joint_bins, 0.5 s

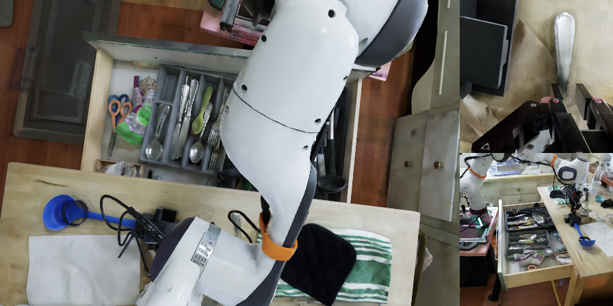R joints -7 37 -4 -81 2 118 -26, 710 -114 24, -1 1 -100, -26 96 1, 22. Camera 477 -90 751, -3 -1 -100, -28 96 -1

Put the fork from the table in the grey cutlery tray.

127 129 128 129 129 126 127 0
